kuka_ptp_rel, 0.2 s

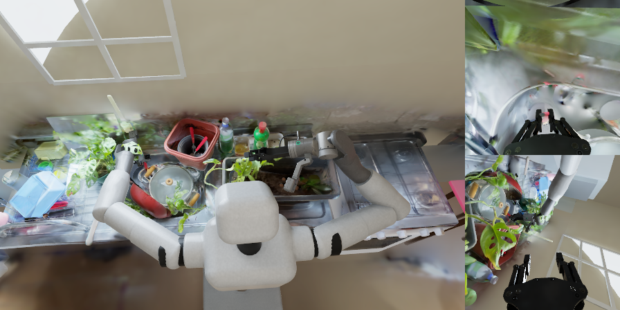R joints 66 70 -37 -123 14 -37 47, 295 -33 439, 11 93 -36, -22 38 90, 46. L joints -76 55 94 -56 -117 52 25, 540 484 18, 30 8 -95, 27 -96 0, 11. Camera -160 48 1242, 50 -2 -87, -6 -100 -1

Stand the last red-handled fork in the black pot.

R: GRIP(46.4)
L: PTP_REL {A1 -0.68, A2 -0.03, A3 0.09, A4 0.14, A5 1.00, A6 1.01, A7 -0.97}
L: GRIP(4.0)
